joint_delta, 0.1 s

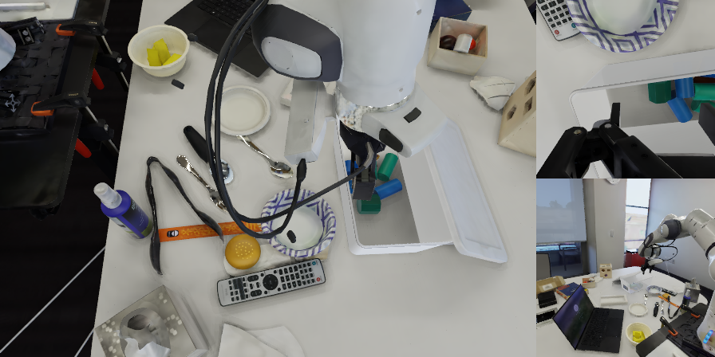R joints -12 56 -14 -80 17 143 -22, 705 -299 178, 13 -7 -99, 19 98 -5, 72. Camera 537 -553 689, 3 45 -89, 100 -6 0

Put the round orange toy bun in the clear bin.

R478398494311519541485508
